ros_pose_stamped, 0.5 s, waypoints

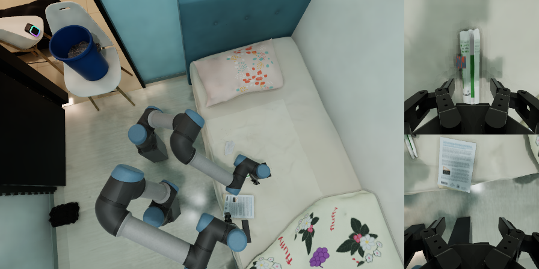R 375 -388 303, 0 0 -100, -17 -98 0, 85. L 643 -172 34, 0 0 -100, 6 -100 0, 58. Camera 296 -181 1401, 7 26 -96, 96 -27 0
right_pose: {position: {x: 0.3749, y: -0.3879, z: 0.3031}, orientation: {x: -0.996, y: 0.088, z: 0.001, w: 0.001}}
right_gripper: {position: 0.0849}
left_pose: {position: {x: 0.6427, y: -0.1716, z: 0.0335}, orientation: {x: -1.000, y: -0.031, z: 0.002, w: 0.002}}
left_gripper: {position: 0.0582}

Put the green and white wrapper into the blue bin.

right_pose: {position: {x: 0.3750, y: -0.3881, z: 0.3031}, orientation: {x: -0.996, y: 0.087, z: 0.001, w: 0.001}}
right_gripper: {position: 0.0850}
left_pose: {position: {x: 0.6424, y: -0.1704, z: 0.0103}, orientation: {x: -0.999, y: -0.033, z: 0.004, w: 0.002}}
